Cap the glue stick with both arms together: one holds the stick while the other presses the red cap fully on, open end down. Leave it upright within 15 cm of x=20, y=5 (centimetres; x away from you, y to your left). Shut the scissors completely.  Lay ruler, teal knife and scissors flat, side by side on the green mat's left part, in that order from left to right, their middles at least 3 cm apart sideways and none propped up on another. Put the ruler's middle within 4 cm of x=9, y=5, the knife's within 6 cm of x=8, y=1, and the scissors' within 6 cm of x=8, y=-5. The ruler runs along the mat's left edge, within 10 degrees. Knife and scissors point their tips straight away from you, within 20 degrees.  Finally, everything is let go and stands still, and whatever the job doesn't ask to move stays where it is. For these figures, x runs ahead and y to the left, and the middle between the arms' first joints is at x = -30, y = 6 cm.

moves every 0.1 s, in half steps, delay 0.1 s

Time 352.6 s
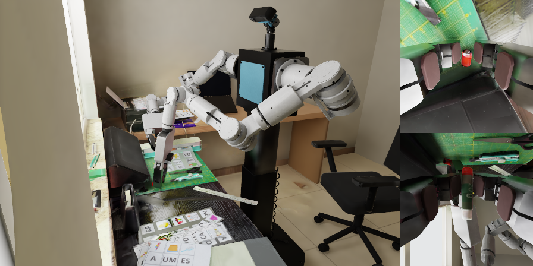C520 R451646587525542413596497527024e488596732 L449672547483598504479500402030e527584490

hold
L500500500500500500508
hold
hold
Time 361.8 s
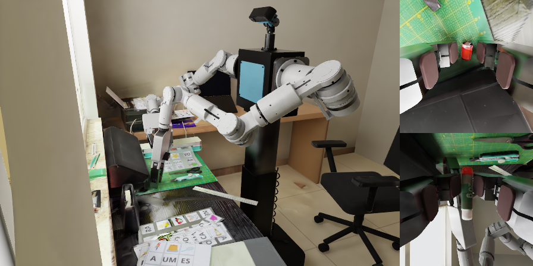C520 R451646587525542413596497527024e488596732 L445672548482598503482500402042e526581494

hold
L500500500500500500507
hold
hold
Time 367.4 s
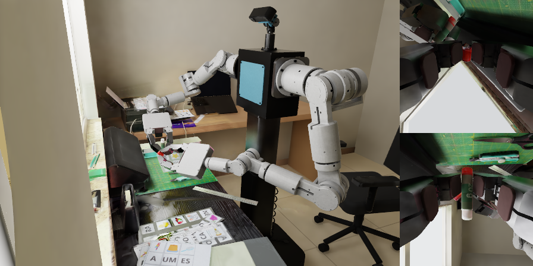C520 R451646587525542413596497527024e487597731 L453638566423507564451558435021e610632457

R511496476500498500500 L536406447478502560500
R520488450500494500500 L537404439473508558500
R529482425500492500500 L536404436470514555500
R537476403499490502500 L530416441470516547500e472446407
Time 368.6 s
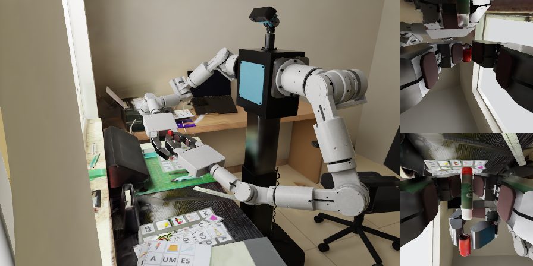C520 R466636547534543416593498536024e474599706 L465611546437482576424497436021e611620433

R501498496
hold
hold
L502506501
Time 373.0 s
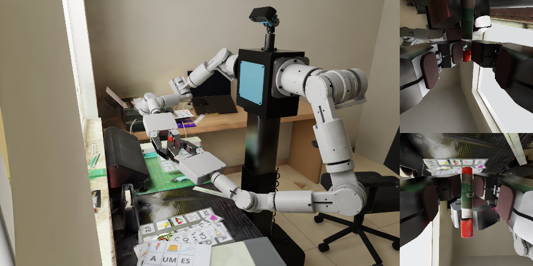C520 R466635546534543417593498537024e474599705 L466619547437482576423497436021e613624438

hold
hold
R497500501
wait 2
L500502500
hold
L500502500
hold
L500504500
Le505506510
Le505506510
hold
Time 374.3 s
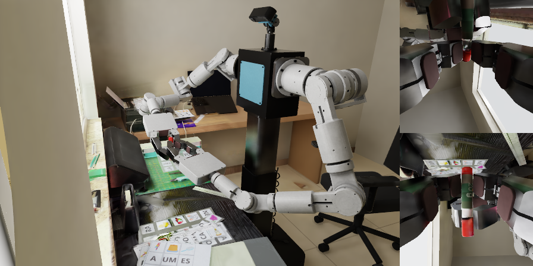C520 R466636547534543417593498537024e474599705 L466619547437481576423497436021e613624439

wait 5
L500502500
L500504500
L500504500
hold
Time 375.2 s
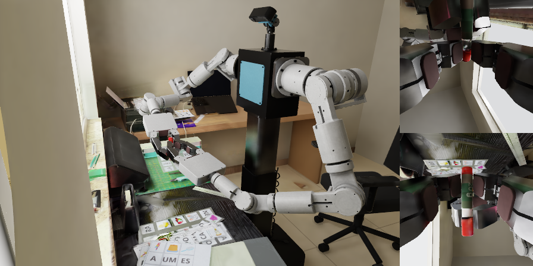C520 R465636547534544417593497537024e474599705 L466620547437481576423497436021e613624440

L500504500
hold
hold
hold
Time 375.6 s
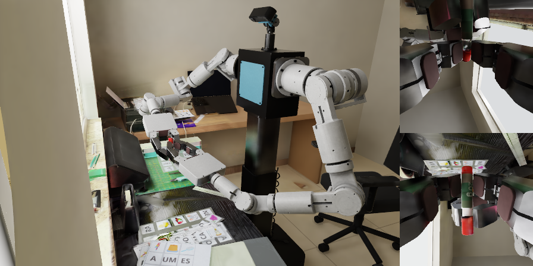C520 R465636547534544417593497537024e474599705 L466620547437481575424497436021e613624440

hold
L500500500500500500507
L500500500500500500507
hold
hold
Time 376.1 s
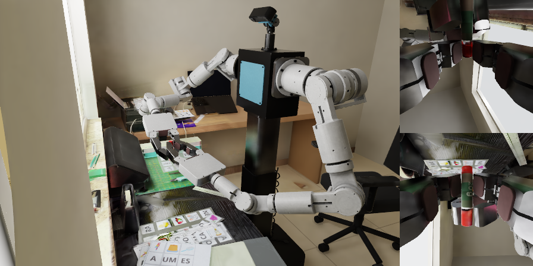C520 R465636547534543417593497537024e474599705 L466621547437482575424497436026e613624440

hold
hold
hold
L500498500500500500519
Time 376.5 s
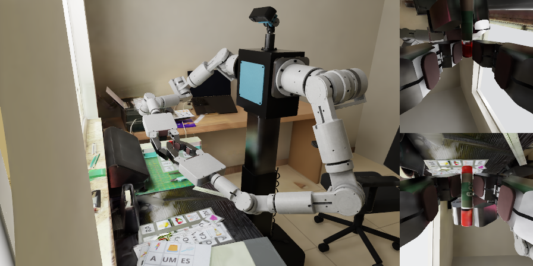C520 R465636547534543417593497537024e474599705 L466621547437482575424497436025e613624440

L500498500500500500521
hold
hold
hold
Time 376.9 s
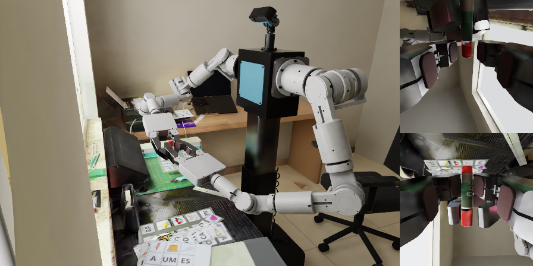C520 R465636547534543417593497537024e474599705 L466621547437482575424497436044e613624440

hold
hold
hold
hold
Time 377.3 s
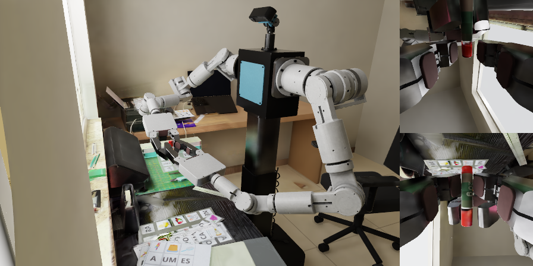C520 R465636547534543417593497537024e474599705 L466621547437482575424497436046e613624440

hold
hold
L500500500500500500506
hold
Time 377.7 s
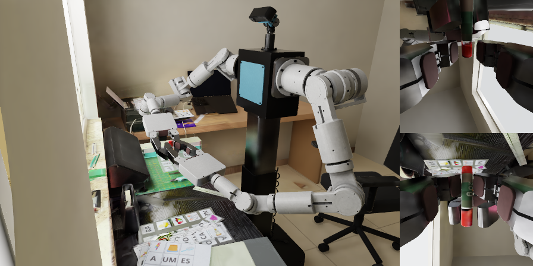C520 R465636547534543417593497537024e474599705 L466621547437482575424497436046e613624440

hold
hold
hold
L500500500500500500505
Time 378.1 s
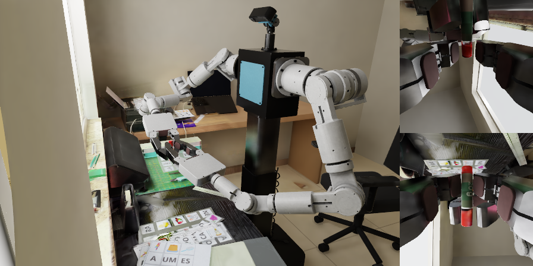C520 R465636547534543417593497537024e474599705 L466621547437482575424497436046e613624440

hold
hold
hold
L500500500500500500507
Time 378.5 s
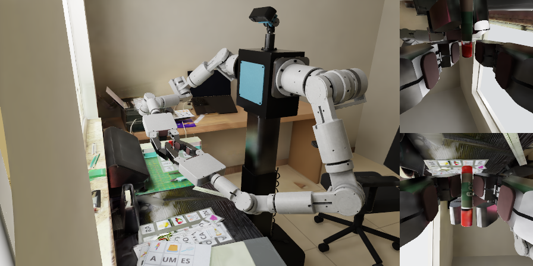C520 R465636547534543417593497537024e474599705 L466621547437482575424497436045e613624440

hold
hold
hold
L500500500500500500505
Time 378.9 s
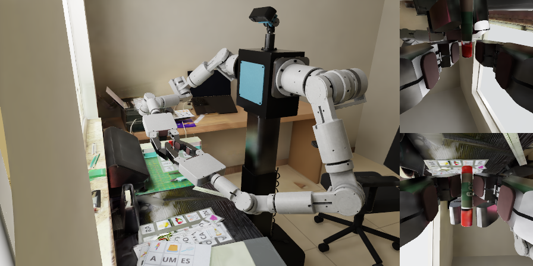C520 R465636547534543417593497537024e474599705 L466621547437482575424497436044e613624440

hold
hold
hold
hold
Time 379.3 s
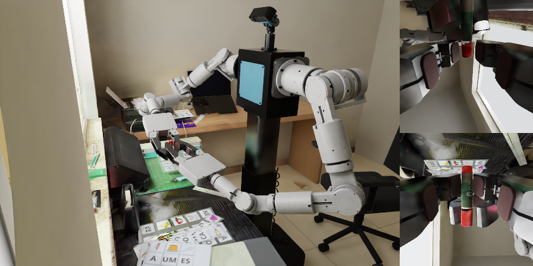C520 R465636547534543417593497537024e474599705 L466621547437482575424497436041e613624440

L500500500500500500505
hold
hold
hold
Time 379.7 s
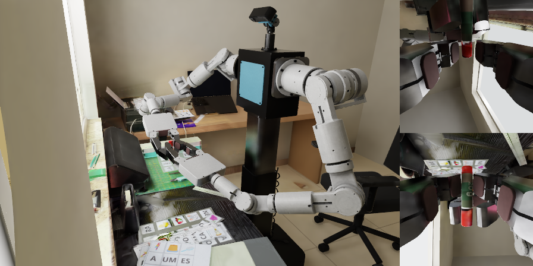C520 R465636547534543417593497537024e474599705 L466621547437482575424497436041e613624440

hold
hold
hold
hold
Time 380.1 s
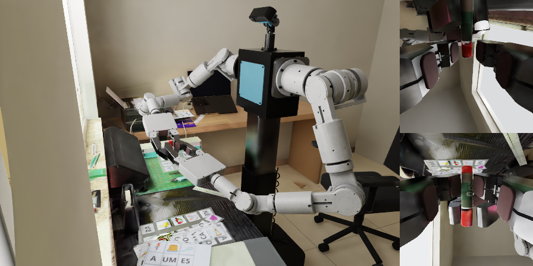C520 R465636547534543417593497537024e474599705 L466621547437482575424497436040e613624440

L502500501500500500506
hold
hold
hold
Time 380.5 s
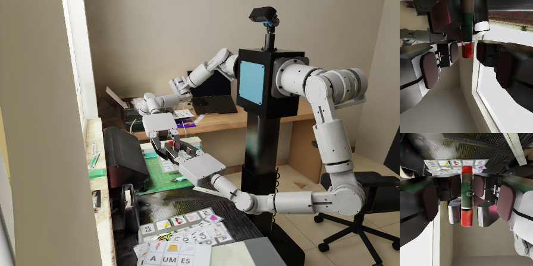C520 R465636547534543417593497537024e474599705 L466621547437482575424498435041e613625440

hold
L500500500500500500505
hold
hold
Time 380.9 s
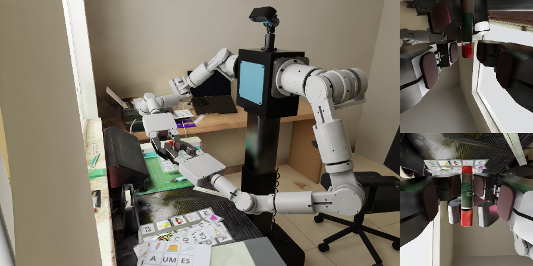C520 R465636547534543417593497537024e474599705 L466621547437482575424498435043e613625440

hold
L500500500500500500507
hold
hold
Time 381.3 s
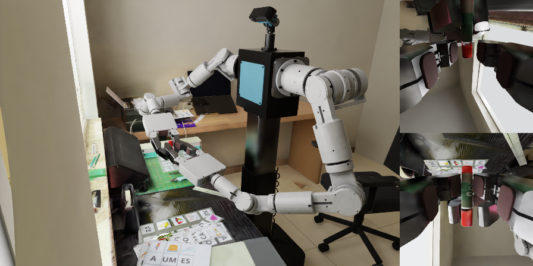C520 R465636547534543417593497537024e474599705 L466621547437482575424498435044e613625440

hold
hold
hold
hold
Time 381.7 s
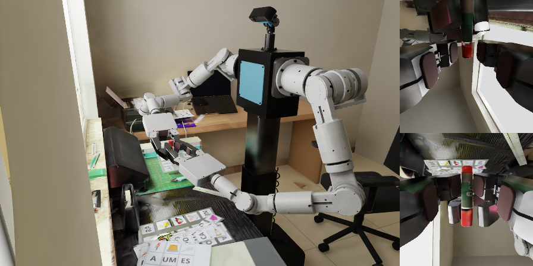C520 R465636547534543417593497537024e474599705 L466621547437482575424498435045e613625440

hold
hold
L500500500500500500505
hold
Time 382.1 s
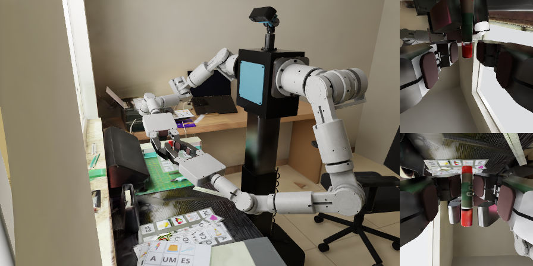C520 R465636547534543417593497537024e474599705 L466621547437482575424498435046e613625440

hold
hold
L500500500500500500506
hold
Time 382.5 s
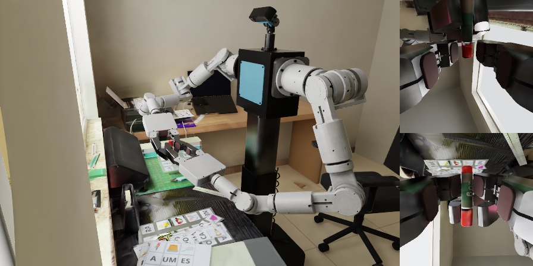C520 R465636547534543417593497537024e474599705 L466621547437482575424498435046e613625440

hold
hold
hold
L500500500500500500506
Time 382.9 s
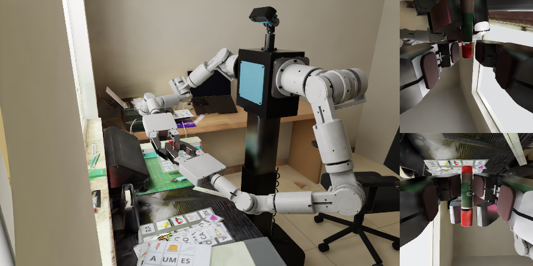C520 R465636547534543417593497537024e474599705 L466621547437482575424498435045e613625440

hold
hold
hold
L500500500500500500506
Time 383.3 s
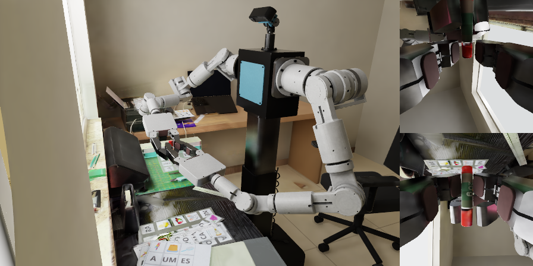C520 R465636547534543417593497537024e474599705 L466621547437482575424498435043e613625440

hold
hold
hold
hold
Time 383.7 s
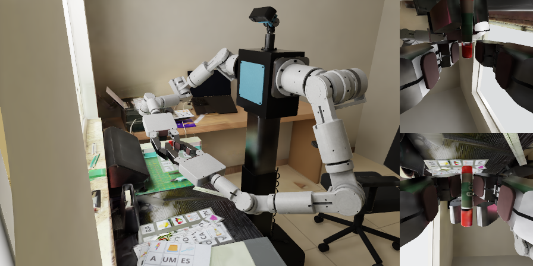C520 R465636547534543417593497537024e474599705 L466621547437482575424498435042e613625440

hold
hold
hold
hold
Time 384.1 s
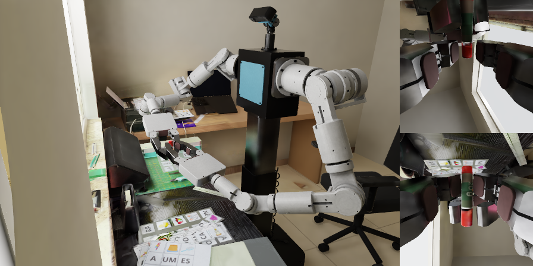C520 R465636547534543417593497537024e474599705 L466621547437482575424498435040e613625440

hold
hold
hold
hold
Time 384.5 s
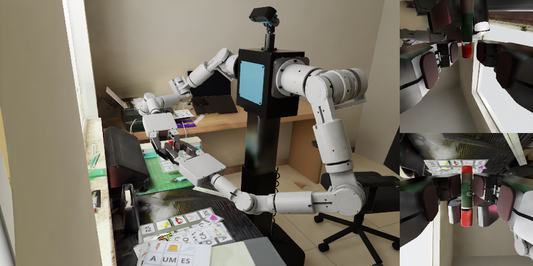C520 R465636547534543417593497537024e474599705 L466621547437482575424498435040e613625440

hold
hold
L495498507
L489498513
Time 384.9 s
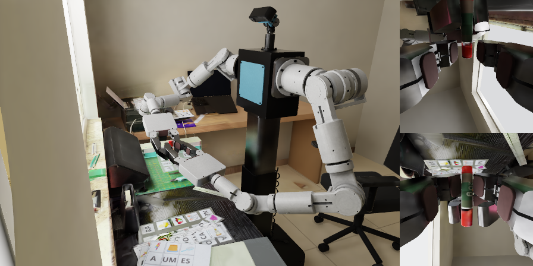C520 R465636547534543417593497537024e474599705 L465621547437482575424498435042e613625440

L486498514
L488496515
L492498510
L499498504
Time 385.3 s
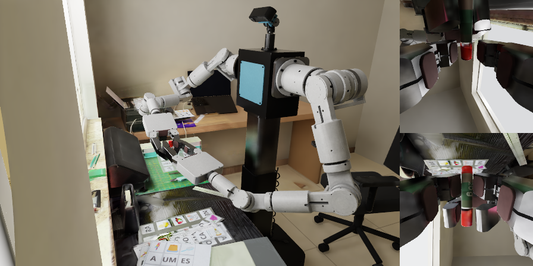C520 R465636547534543417593497537024e474599705 L463620550437482575424497435044e611625442

L500500500500500500482
L500500500500500500486
L500500500500500500506
hold
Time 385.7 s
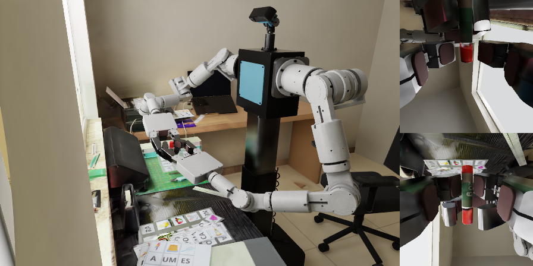C520 R465636547534543417593498537024e474599705 L463620550437482575424497435021e611626442

hold
L500500500500500500505
hold
hold
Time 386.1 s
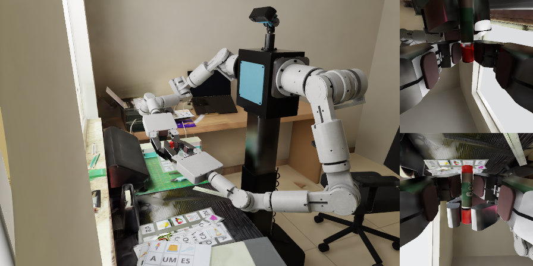C520 R465636547534543417593498537024e474599705 L463620550437482575424497435026e611626442

hold
hold
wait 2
L499504502
L500508500
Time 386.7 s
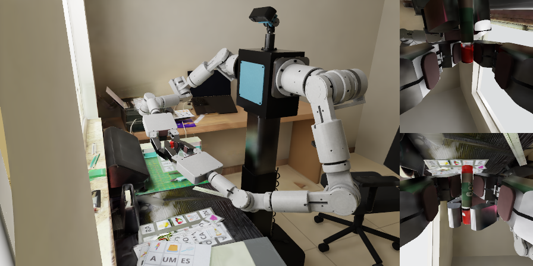C520 R465636547534543417593498537024e474599705 L463621550437482575424497435025e611626442

L500508500
L500508500
L500506500
hold
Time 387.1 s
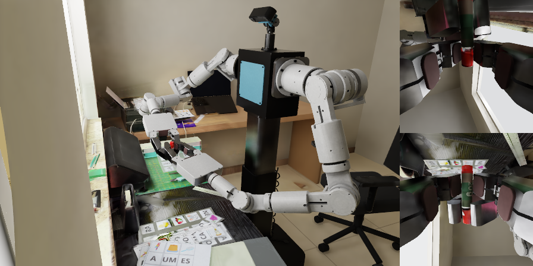C520 R465636547534543417593498537024e474599705 L463622550437482575424497435025e611626442

hold
hold
L500500500500500500525
L500500500500500500525
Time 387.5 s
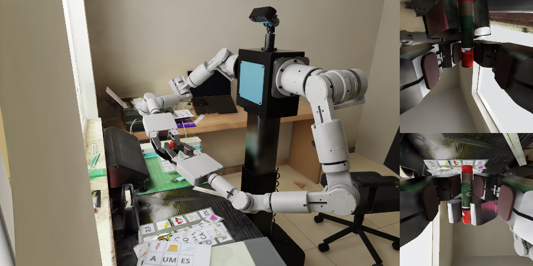C520 R465636547534543417593498537024e474599705 L463622550437482575424497435043e610626443

L500500500499500502506
hold
L509496488
L519496477500500500505
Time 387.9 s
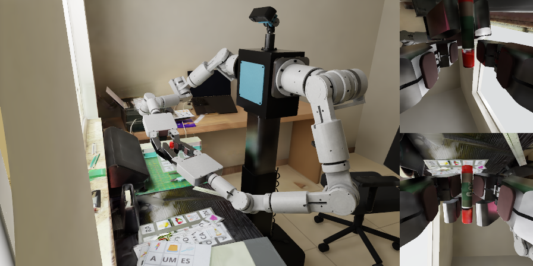C520 R465636547534543417593498537024e474599705 L464623550437482575424497435047e612625441

L540492453500500500505
L559488430
L571498434491516501500
L579506441482530504500
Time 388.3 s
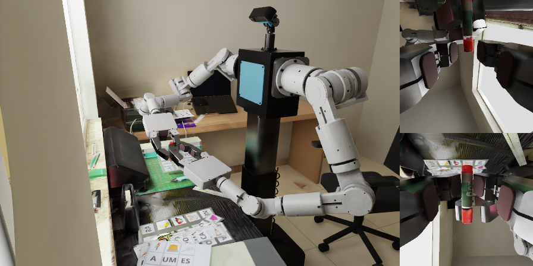C520 R465636547534543417593498537024e474599705 L476620539441483579420496440045e615618432

R499502502 L571512451476540515500
R499504502 L569516461475550521500
R496506505500502500500 L559516466477550528504
R494510506 L556516469479550535506
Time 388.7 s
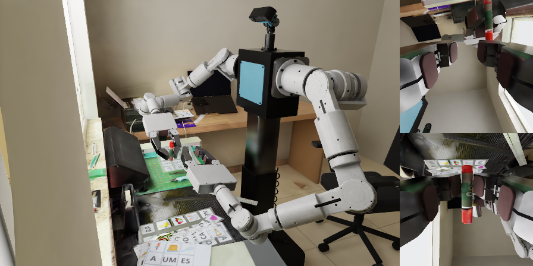C520 R465636547533543416593498536024e475600706 L492623529473491596407475472052e598604418

R492516510498502499500 L553516472481548542500
R491518512496504499500 L552516474480546548500
R488522517 L551520478480542550506e392472533
R487524519496504499500 L551520482481540553508e414472531
